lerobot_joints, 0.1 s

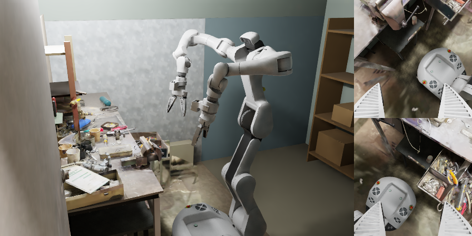R joints 55 -67 -134 -132 131 -50 -38, 273 -174 172, 21 15 -97, 58 -82 0, 119. L joints -64 80 140 -126 -75 64 -17, 296 277 170, 17 -20 -97, -77 -64 -1, 119. Base. Camera 921 1708 863, -31 -89 -34, -94 33 0
{"right_j1.pos": 55.4, "right_j2.pos": -66.9, "right_j3.pos": -133.9, "right_j4.pos": -132.0, "right_j5.pos": 131.1, "right_j6.pos": -50.3, "right_j7.pos": -38.2, "right_grip.pos": 99, "left_j1.pos": -63.6, "left_j2.pos": 80.3, "left_j3.pos": 140.2, "left_j4.pos": -126.4, "left_j5.pos": -74.6, "left_j6.pos": 64.2, "left_j7.pos": -16.7, "left_grip.pos": 99, "forward.pos": 0.0, "left.pos": 0.0, "turn_left.pos": 0.0}

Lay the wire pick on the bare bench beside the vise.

{"right_j1.pos": 55.4, "right_j2.pos": -66.9, "right_j3.pos": -133.9, "right_j4.pos": -132.0, "right_j5.pos": 131.1, "right_j6.pos": -50.3, "right_j7.pos": -38.2, "right_grip.pos": 99, "left_j1.pos": -63.6, "left_j2.pos": 80.3, "left_j3.pos": 140.2, "left_j4.pos": -126.4, "left_j5.pos": -74.6, "left_j6.pos": 64.2, "left_j7.pos": -16.7, "left_grip.pos": 99, "forward.pos": 10.1, "left.pos": -0.8, "turn_left.pos": 0.1}
